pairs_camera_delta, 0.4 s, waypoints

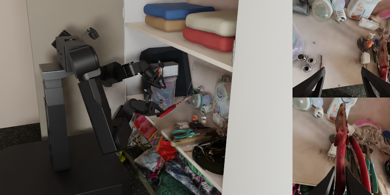R 80 76 1831, 91 23 34, 38 -15 -91, 18. L 89 -60 1980, 69 68 26, 33 2 -94, 65. Camera 802, 0 -94 -34

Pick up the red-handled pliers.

R: position x=-2 y=-21 z=+10 rotation rx=-10.7 ry=-1.0 rz=-13.9 grip=-18 | L: position x=+35 y=-5 z=-44 rotation rx=-16.3 ry=+4.5 rz=-8.2 grip=+1
